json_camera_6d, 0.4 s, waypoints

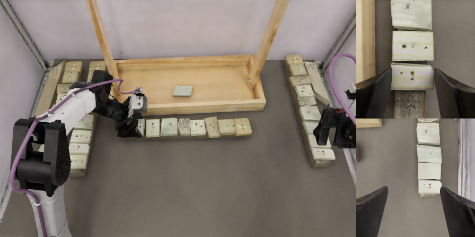R 429 34 763, 1 -33 94, 100 0 -1, 80. L -129 24 924, 78 31 54, 3 85 -52, 65. Camera 875, -1 -51 -86
{"right": {"position": [0.429, 0.034, 0.763], "rotation": [-0.001, -0.943, -0.333, 1.000, 0.002, -0.008], "gripper": 0.080}, "left": {"position": [-0.129, 0.024, 0.924], "rotation": [0.624, -0.422, -0.658, 0.029, 0.853, -0.520], "gripper": 0.065}}

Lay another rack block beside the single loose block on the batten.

{"right": {"position": [0.429, 0.034, 0.763], "rotation": [-0.001, -0.943, -0.332, 1.000, 0.002, -0.008], "gripper": 0.080}, "left": {"position": [-0.129, 0.022, 0.924], "rotation": [0.624, -0.418, -0.660, 0.029, 0.856, -0.515], "gripper": 0.023}}
